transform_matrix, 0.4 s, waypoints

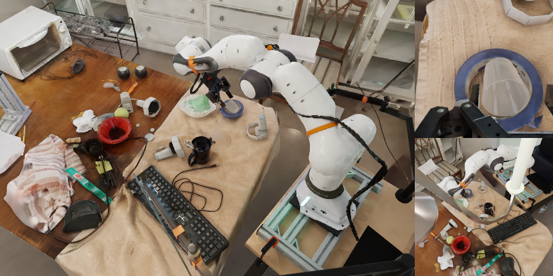R 554 -134 62, -72 -12 -68, -18 98 2, 68. Camera -86 720 1139, 41 -46 -79, -75 -67 0
matrix: -0.668 -0.182 -0.721 0.554 -0.137 0.983 -0.121 -0.134 0.731 0.018 -0.682 0.062; gripper: 0.068

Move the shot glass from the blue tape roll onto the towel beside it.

matrix: -0.639 -0.210 -0.740 0.550 -0.138 0.978 -0.158 -0.139 0.757 0.001 -0.654 0.047
